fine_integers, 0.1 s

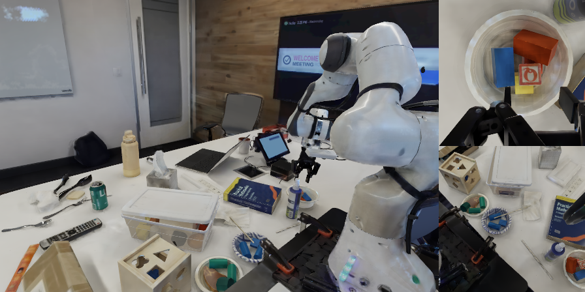R 404 -448 118, -1 16 -99, 54 83 13, 56. Camera -93 563 667, 69 -64 -35, -67 -74 4
40392,-44774,11816,-8707,-29547,-2365,5554

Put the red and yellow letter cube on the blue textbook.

40482,-44705,11405,-8603,-29499,-2437,5573
